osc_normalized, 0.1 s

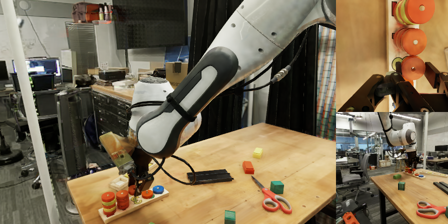R 630 115 58, 25 5 -97, 96 -17 24, 35. Camera 123 459 447, 70 -67 -25, -70 -71 -2

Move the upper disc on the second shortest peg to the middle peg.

[0.003, 0.001, -0.003, 0.000, 0.000, 0.000, 1.00]
